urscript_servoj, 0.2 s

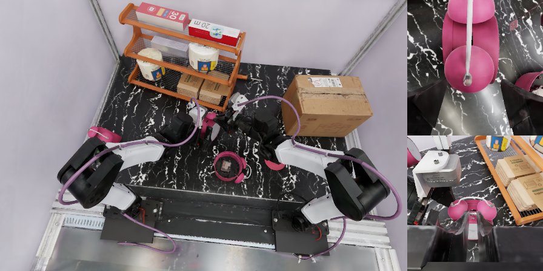R joints 38 90 42 38 -20 -4, 322 17 178, 52 84 -17, 85 -52 1, 9. L joints -36 85 35 14 3 -11, 295 75 74, 62 -52 -59, -52 -83 18, 85. Camera -114 46 882, 45 2 -89, 7 -100 1
servoj([0.6594, 1.5757, 0.7281, 0.6642, -0.3556, -0.0642]) # right
rq_move(228) # right
servoj([-0.6260, 1.4819, 0.6039, 0.2371, 0.0578, -0.1875]) # left
rq_move(13) # left

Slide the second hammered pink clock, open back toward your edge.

rq_move(255) # right
servoj([-0.6313, 1.5142, 0.6104, 0.2903, 0.0450, -0.1929]) # left
rq_move(10) # left
